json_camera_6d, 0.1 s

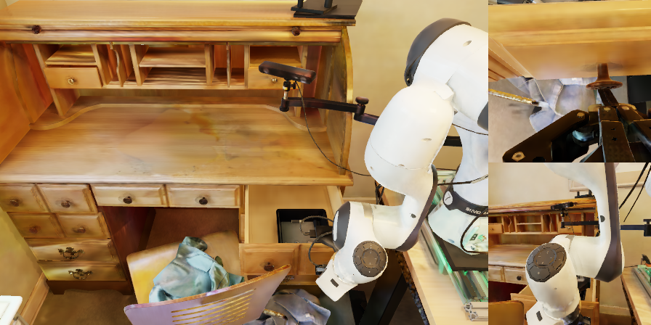R 258 323 1014, 1 39 92, 100 1 -1, 0. Camera 788, 0 -77 -63
{"arm": {"position": [0.258, 0.323, 1.014], "rotation": [0.019, -0.922, 0.387, 1.000, 0.015, -0.014], "gripper": 0.000}}

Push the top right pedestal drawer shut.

{"arm": {"position": [0.259, 0.297, 1.044], "rotation": [0.018, -0.935, 0.354, 1.000, 0.014, -0.015], "gripper": 0.000}}
